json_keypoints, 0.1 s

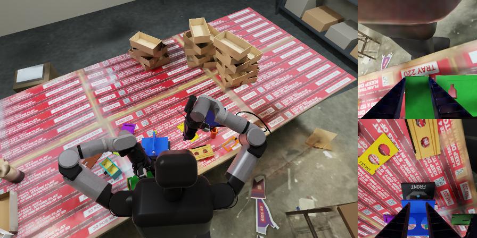R 352 -76 194, 1 21 -98, -100 4 0, 30. L 146 112 117, -56 -33 -76, -24 94 -24, 43. Camera -200 -37 1220, 55 -1 -83, -6 -100 -3
{"right": {"points": [351.2, -101.9, 311.3, 376.9, -77.3, 194.0, 326.8, -75.3, 194.2]}, "left": {"points": [212.8, 152.1, 208.3, 138.6, 142.0, 109.3, 153.5, 82.6, 124.4]}}

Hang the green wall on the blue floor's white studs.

{"right": {"points": [351.2, -101.9, 311.3, 377.0, -77.4, 194.0, 326.8, -75.4, 194.1]}, "left": {"points": [223.3, 151.3, 224.4, 155.5, 109.8, 133.8, 161.4, 91.7, 140.0]}}
